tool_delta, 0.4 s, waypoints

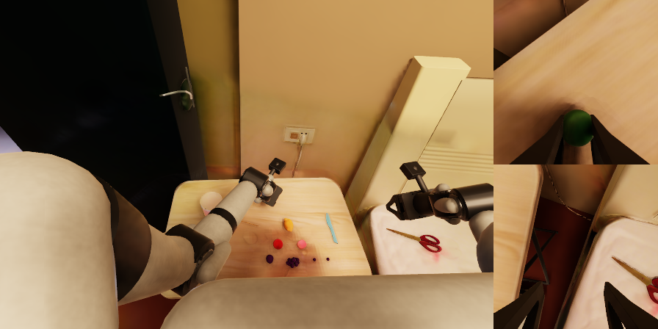R 437 588 400, -10 85 52, 98 -1 21, 52. L 83 683 510, 31 84 44, 81 1 -59, 21. Base. Camera 702, 0 72 69, 100 0 0

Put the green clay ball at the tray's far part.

R499500501499500500501 L503503500500500500493 B500500500
